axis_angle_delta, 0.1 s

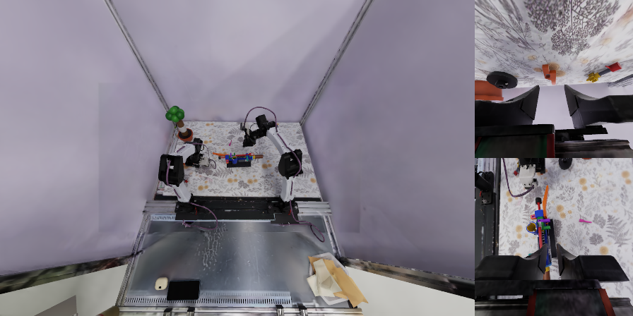R 387 -45 190, -2 83 -56, 99 -5 -11, 24. L 318 360 51, 5 31 -95, -99 12 -1, 56. Camera -175 -4 972, 50 0 -87, 1 -100 0

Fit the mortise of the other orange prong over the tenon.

right position: 0.0 0.0 0.0; gripper: 2.2
left position: 0.9 0.5 -1.6; rotation: 0.25 -0.97 0.03 2.1; gripper: 5.1
